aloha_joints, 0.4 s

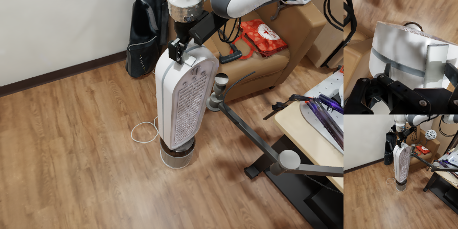R joints 40 44 30 -57 -22 90 48, 407 591 351, -3 -11 -99, -28 95 -10, 88. Camera 13 938 946, 37 -27 -89, -57 -82 1
[0.695, 0.764, 0.518, -0.987, -0.380, 1.575, 0.839, 1.00]

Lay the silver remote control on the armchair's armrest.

[0.685, 0.741, 0.516, -1.032, -0.388, 1.617, 0.847, 1.00]
